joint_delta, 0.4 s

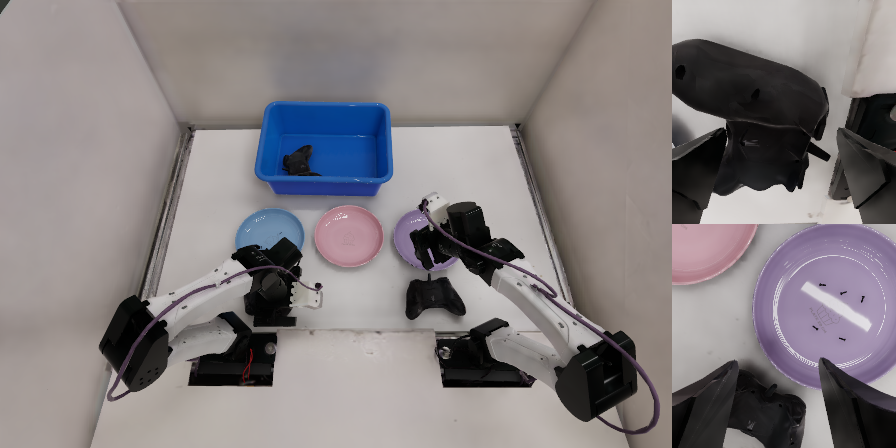R joints 26 58 40 -27 -7 -7, 239 -171 123, 57 40 -72, 57 -82 -1, 64. L joints -41 61 33 -58 7 51, 106 219 39, -2 -16 -99, -100 3 2, 94. Camera -175 39 967, 49 2 -87, 3 -100 -1

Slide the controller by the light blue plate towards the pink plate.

R500500500500500500501 L500520473551496499499
